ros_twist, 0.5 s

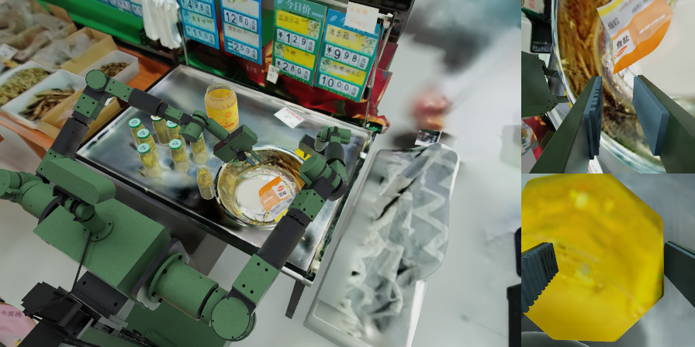R 745 -298 63, 31 11 -94, -9 -99 -15, 83. L 537 -121 181, 26 -59 -77, -49 60 -63, 24. Camera -98 -491 1109, 52 28 -81, 48 -88 0

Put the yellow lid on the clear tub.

right_twist: {linear: {x: 0.100, y: 0.182, z: 0.002}, angular: {x: 0.02, y: -0.29, z: 0.34}}
right_gripper: {position: 0.084}
left_twist: {linear: {x: 0.101, y: 0.065, z: 0.035}, angular: {x: -0.14, y: 0.35, z: 1.06}}
left_gripper: {position: 0.011}
